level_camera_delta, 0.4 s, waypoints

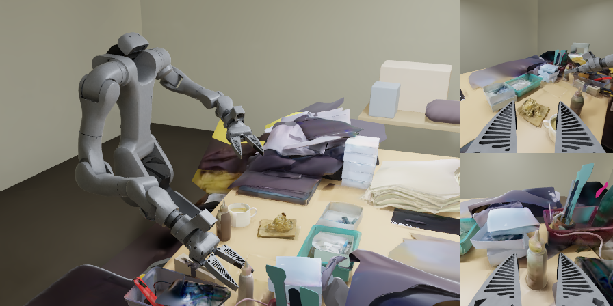R 32 803 1187, 76 48 -43, -50 0 -87, 78. L 82 662 1806, 33 33 -89, -94 0 -34, 80. Camera 892, 0 34 94, 100 0 0

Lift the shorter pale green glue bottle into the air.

R512502495500499499493 L500500500500500500501
